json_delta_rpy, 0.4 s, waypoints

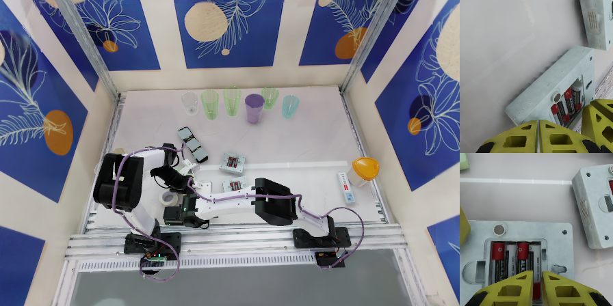R 135 103 47, 56 -15 -81, -5 -99 15, 5. L 176 160 39, -27 -61 -75, -32 -68 66, 0. Camera -203 24 971, 52 -1 -86, -3 -100 -1

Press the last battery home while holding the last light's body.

{"right": {"position": {"x": -2.2, "y": -0.1, "z": -13.8}, "rotation": {"roll": 0.7, "pitch": -0.5, "yaw": -0.7}, "grip": 0.05}, "left": {"position": {"x": -1.8, "y": 5.1, "z": -6.8}, "rotation": {"roll": 2.0, "pitch": 0.1, "yaw": -0.5}}}
